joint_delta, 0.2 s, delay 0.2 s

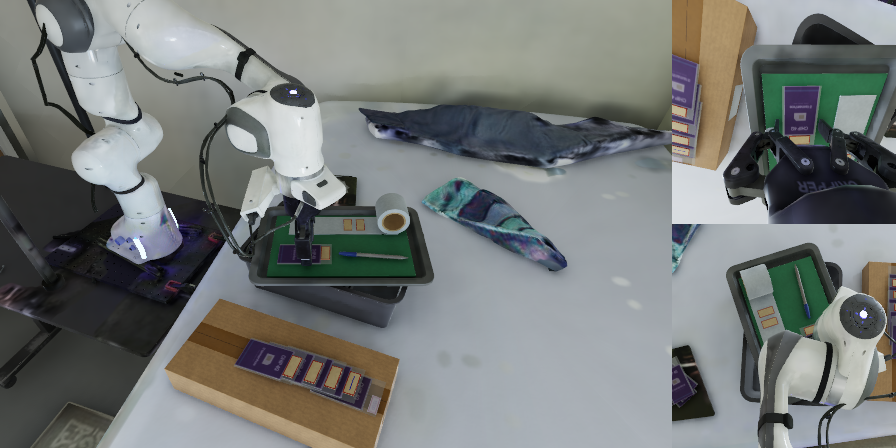R joints 3 4 -15 -118 3 123 -34, 554 -115 140, 1 3 -100, -31 95 2, 68. Camera 805 -671 714, -25 73 -64, 95 32 0

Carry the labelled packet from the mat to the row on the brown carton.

R500485503484482502507499
